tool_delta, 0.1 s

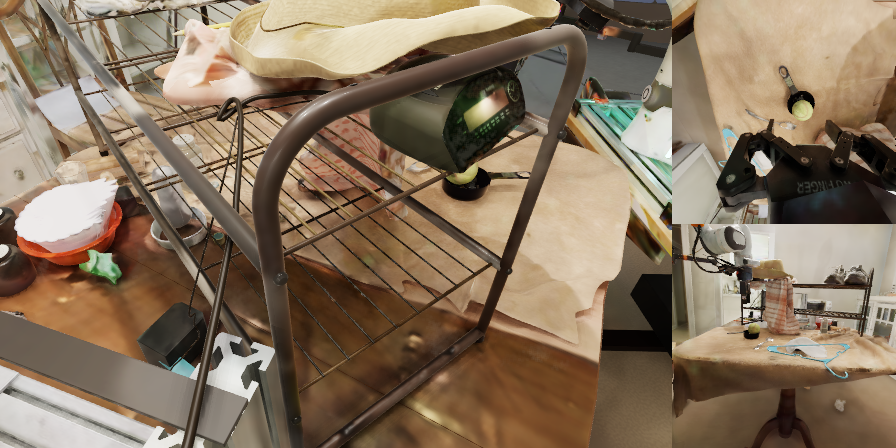R 280 305 698, -6 100 4, -48 1 -88, 84. Camera 496, 0 64 77, 100 0 0

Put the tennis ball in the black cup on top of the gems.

done
